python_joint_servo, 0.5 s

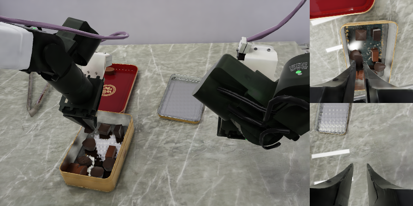R joints 60 70 43 -37 50 56, 214 -139 138, 81 -12 -58, -15 -99 1, 27. L joints -27 84 51 -33 -4 -13, 269 170 84, 39 -12 -91, -23 -97 3, 17. Camera -138 12 516, 73 2 -68, 0 -100 -2
right.servo_j([1.049, 1.221, 0.752, -0.646, 0.867, 0.986])
right.gripper.move(0.027)
left.servo_j([-0.479, 1.475, 0.896, -0.575, -0.070, -0.234])
left.gripper.move(0.017)

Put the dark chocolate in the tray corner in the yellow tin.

right.gripper.move(0.026)
left.servo_j([-0.484, 1.650, 0.916, -0.419, -0.084, -0.262])
left.gripper.move(0.012)
